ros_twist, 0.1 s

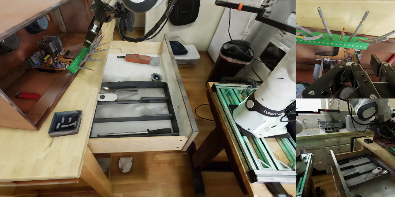R 712 -132 142, 56 3 -83, -6 100 0, 27. Camera 494 381 414, -3 -67 -74, -100 -2 6

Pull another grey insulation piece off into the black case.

twist: {linear: {x: -0.043, y: -0.099, z: -0.005}, angular: {x: -0.02, y: 0.11, z: 0.08}}
gripper: {position: 0.027}
